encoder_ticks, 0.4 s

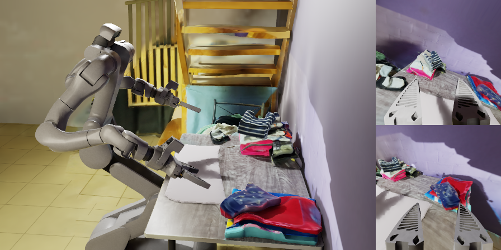R joints -112 -27 42 -134 24 -42 43, 287 -355 173, 76 35 -55, 42 -91 0, 119. L joints 141 -18 -8 -168 -17 31 -11, 216 256 251, 93 0 -36, 12 -94 33, 119. Base. Camera 400 -1715 892, -11 93 -34, 99 12 0
776,1742,2524,522,2316,1569,2537,119,3657,1842,1953,139,1856,2399,1921,119,0,0,2048

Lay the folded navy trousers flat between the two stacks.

872,1576,2473,752,2313,1640,2669,119,3657,1842,1953,139,1856,2399,1921,119,0,0,2048
